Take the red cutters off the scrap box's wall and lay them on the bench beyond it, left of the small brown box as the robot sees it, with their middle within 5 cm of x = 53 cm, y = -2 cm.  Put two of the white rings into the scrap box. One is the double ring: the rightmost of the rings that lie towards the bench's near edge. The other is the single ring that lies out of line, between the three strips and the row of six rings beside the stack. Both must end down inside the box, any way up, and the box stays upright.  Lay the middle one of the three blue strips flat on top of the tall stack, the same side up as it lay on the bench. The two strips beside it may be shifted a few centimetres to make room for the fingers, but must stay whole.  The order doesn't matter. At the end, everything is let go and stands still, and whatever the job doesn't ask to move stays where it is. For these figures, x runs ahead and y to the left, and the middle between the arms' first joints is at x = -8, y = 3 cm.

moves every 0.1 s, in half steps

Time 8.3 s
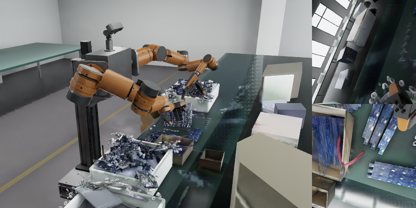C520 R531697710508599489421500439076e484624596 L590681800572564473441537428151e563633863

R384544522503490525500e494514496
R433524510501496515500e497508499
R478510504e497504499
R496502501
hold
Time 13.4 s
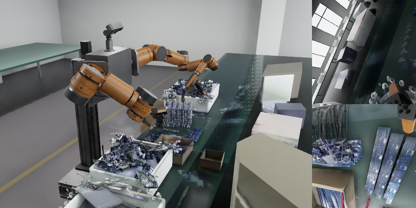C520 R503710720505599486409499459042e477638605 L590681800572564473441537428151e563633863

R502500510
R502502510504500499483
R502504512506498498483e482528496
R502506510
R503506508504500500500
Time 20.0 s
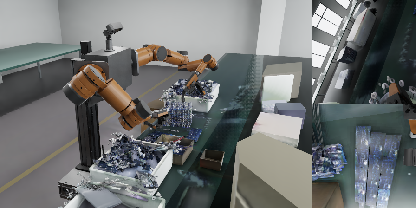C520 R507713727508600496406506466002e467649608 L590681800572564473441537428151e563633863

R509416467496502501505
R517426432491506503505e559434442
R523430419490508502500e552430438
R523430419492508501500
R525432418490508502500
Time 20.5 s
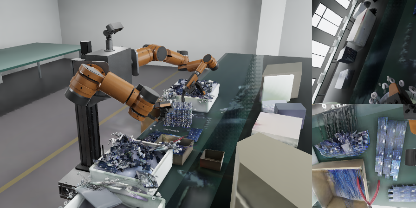C520 R511694709504599488404501472002e481629595 L590681800572564473441537428151e563633863

R526430420490508502500
R528430419490508502500
R528430419490508502500
R530430419488508502500
R530430419488508502500
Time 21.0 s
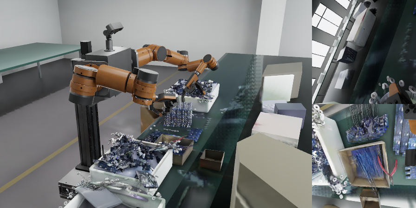C520 R518676687500597477402495479002e487605582 L590681800572564473441537428151e563633863

R525442435492506501500
R520456450496504500500e492424473
R512476474e496452489
R505492492
hold
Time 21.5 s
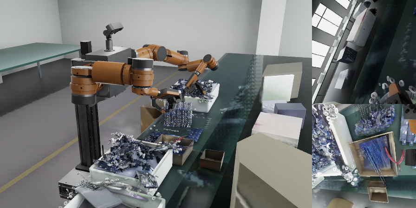C520 R521668678499597474402494482002e486592576 L590681800572564473441537428151e563633863

hold
hold
R500500500500500500533
R500498500500500500533
R500498500500500500511
R500498500
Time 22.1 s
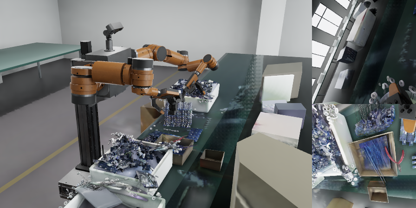C520 R521668678499597474402494482036e486591576 L590681800572564473441537428151e563633863

R500496500500500500489e502482510
R500496500500500500489e500478511
hold
hold
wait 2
R502502506e502504506
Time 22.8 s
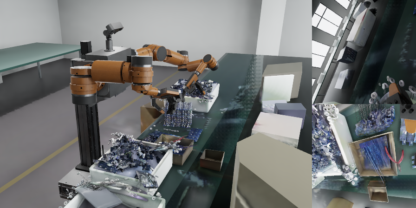C520 R521667678499597474402494482024e486589577 L590681800572564473441537428151e563633863

R504508522504498499500e504516511
R505516543508494497500e506536517
R507524559509490497500e508554521
R505532571514488497500e505568526
R501542578516488496500e503580531
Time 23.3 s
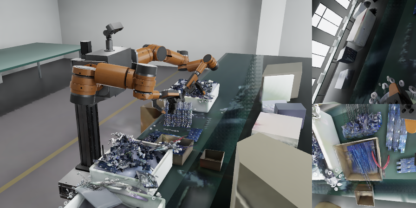C520 R523673693505599483403500474024e487603583 L590681800572564473441537428151e563633863

R496550581514488497500e496590536
R486558584514486497500e489598538
R479564580512486498500e479602540
R471572572510488498500e470602539
R465576566509488501500e461598540
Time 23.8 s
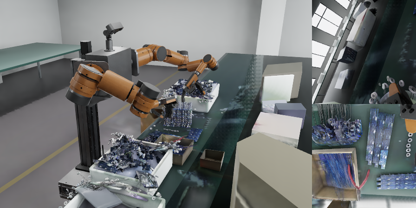C520 R519690714509599496408507462024e482628593 L590681800572564473441537428151e563633863

R456580559504488500500e454590538
R450580548503490501500e452582537
R447576541501490502500e450572533
R450568533499492503500e453558528
R454558526499492503500e460546523
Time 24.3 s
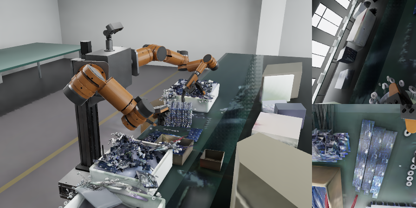C520 R506709726509600498412507454024e470647602 L590681800572564473441537428151e563633863

R464542518499494503500e470532516
R477524508e482518509
R492508503e492506503
hold
hold
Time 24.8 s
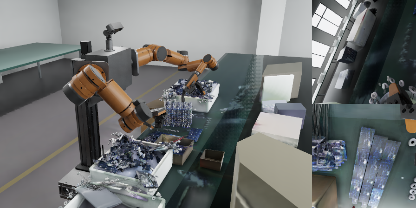C520 R503714727508600497412506452024e466652605 L590681800572564473441537428151e563633863

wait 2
R518502508e491508510
R546516515e474520529
R545526511e471522532
R520516503e485510516
R502504499
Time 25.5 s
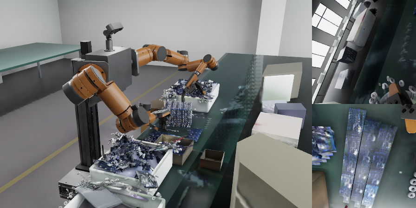C520 R510717729508600497412505452024e461655609 L590681800572564473441537428151e563633863

hold
hold
hold
R500502500
R500504500
R500504500
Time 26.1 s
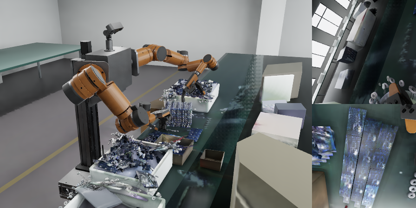C520 R510718729508600497412506452024e461655609 L590681800572564473441537428151e563633863

hold
R500504500
R500506500
R500506500
R500500500
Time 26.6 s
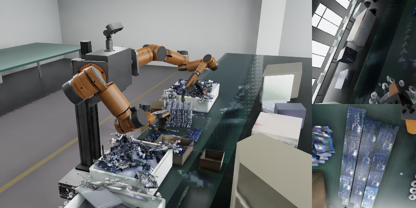C520 R510718729508600497412506452024e460656610 L590681800572564473441537428151e563633863

R500500500
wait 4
R497502499
R492502496
R492502495
R492504495
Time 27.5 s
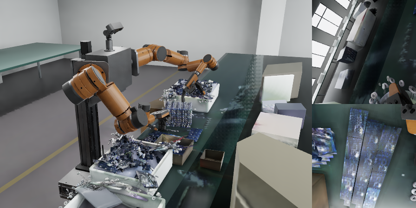C520 R509719729508600497412506452024e460657609 L590681800572564473441537428151e563633863

R492504496
R492504496
R492504495
R490502495
R493502498500500500494
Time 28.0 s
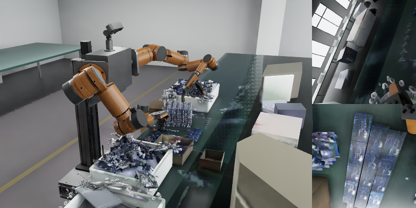C520 R506719728508600497412506452021e459657607 L590681800572564473441537428151e563633863

R497502499500500500494
R499500498500500500490
R497500499500500500491
hold
R500500500500500500505
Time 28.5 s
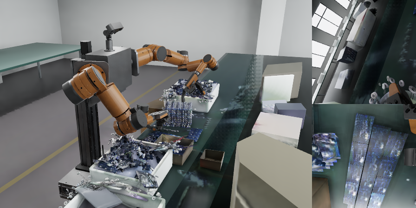C520 R506720727508600497412506452002e460657606 L590681800572564473441537428151e563633863

R500460500500500500505
R500420500500500500505
R504448499
R502488499
hold
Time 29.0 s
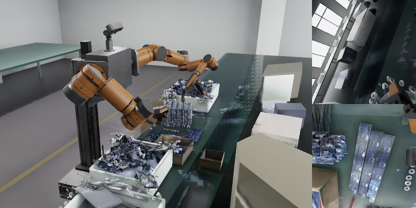C520 R506710727508600497412506452002e470646603 L590681800572564473441537428151e563633863

hold
hold
R503476467496504500500
R508450435492510501500
R510442424490512502500
R512444423488512502500
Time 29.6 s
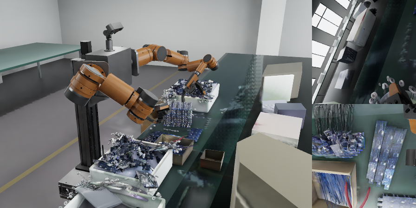C520 R507700714506599491409501459003e479633595 L590681800572564473441537428151e563633863

R513442425488510502500
R515442424489510500500
R515442424489512500500
R515442424490512502500
R515442426490512502500
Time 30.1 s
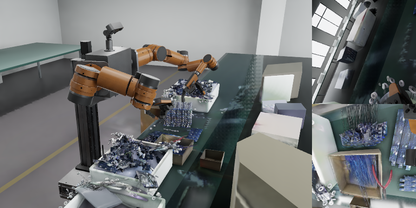C520 R511685694502598480405496469002e486612584 L590681800572564473441537428151e563633863

R516442424489512500500
R514452439491510499500
R511464455494508500500e500436483
R506482476e500460494
R504494492
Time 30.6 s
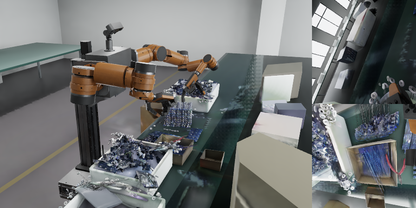C520 R513676682500597474403494476002e486598577 L590681800572564473441537428151e563633863

hold
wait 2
R535536457498508501500e492518473
R596624345488524502500e470556413
R604698235474530505500e445576373
R547630323481518505500e460544421
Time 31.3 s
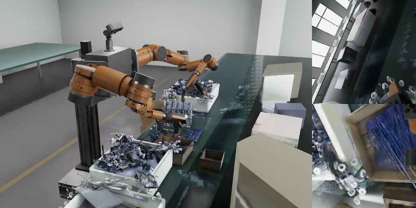C520 R529699651495594466401491490003e480607563 L590681800572564473441537428151e563633863

R509580381487510505500e473522457
R505544432492504503500e484512474
R499516475
hold
hold
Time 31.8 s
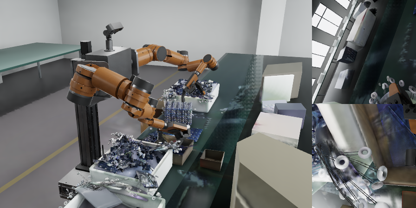C520 R530709636492591460401489495003e477610557 L590681800572564473441537428151e563633863

hold
R501498502500500500530
R501498502500500500530
R500496500500500500516
R500496500500500500505
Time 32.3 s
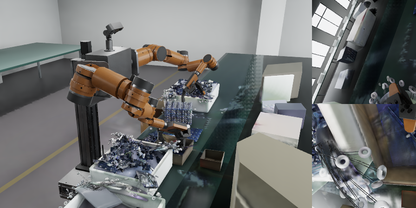C520 R530708636492591460401489495039e477609557 L590681800572564473441537428151e563633863

R500470500
R500444500
R490434536507488495500
R477434570517476494500
R471438577519472493500
